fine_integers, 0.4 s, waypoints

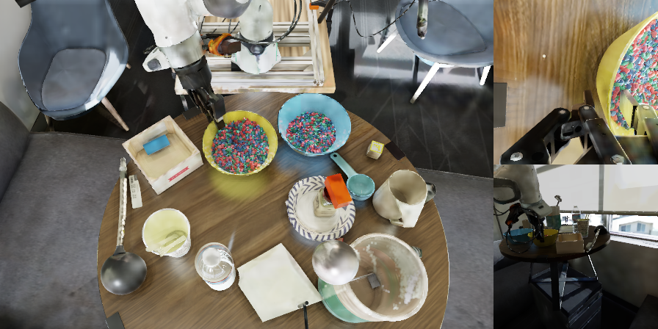R 453 -105 61, 33 30 -90, 68 58 44, 34. Camera 900 -31 719, -45 0 -89, 1 100 0
45345,-10476,6073,12060,26310,6213,3397

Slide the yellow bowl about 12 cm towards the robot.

45181,-10285,6134,11911,26305,6244,3429
